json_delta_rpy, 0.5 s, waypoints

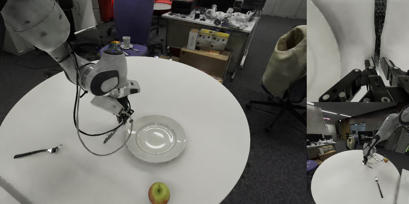R 601 -46 17, 0 0 -100, -1 100 0, 20. Camera 156 -454 610, 68 37 -63, 49 -87 2

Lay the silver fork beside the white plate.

{"arm": {"position": {"x": -12.3, "y": 7.7, "z": 49.5}, "rotation": {"roll": 0.0, "pitch": 0.1, "yaw": -1.8}, "grip": 0.45}}
